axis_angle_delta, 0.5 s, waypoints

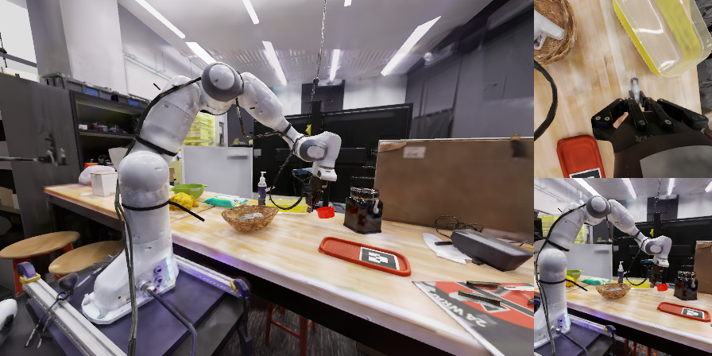R 501 -371 55, 7 24 -97, 97 -26 1, 18. Camera -294 -534 306, 89 44 -13, 44 -90 1

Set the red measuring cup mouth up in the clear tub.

position: 3.3 6.8 6.2; rotation: -0.06 0.03 1.00 13.4; gripper: 0.0
